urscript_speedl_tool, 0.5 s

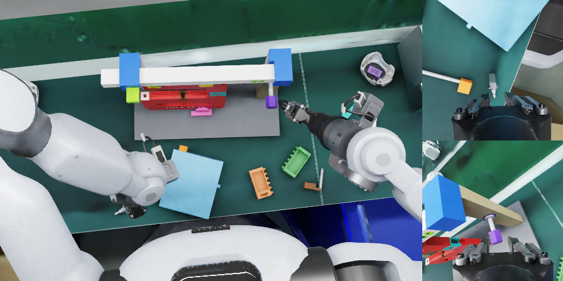R 167 1057 258, -38 79 49, 81 54 -24, 32. L -202 1197 41, -23 96 -15, 44 -4 -90, 27. Camera 1273, 0 99 17, 100 0 0

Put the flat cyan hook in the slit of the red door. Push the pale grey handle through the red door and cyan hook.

speedl(in_tool([0.000, 0.000, 0.000, 0.00, 0.00, 0.00]), a=5) # right
rq_move(161) # right
speedl(in_tool([0.033, -0.007, 0.029, 0.03, -0.11, -0.12]), a=5) # left
rq_move(181) # left
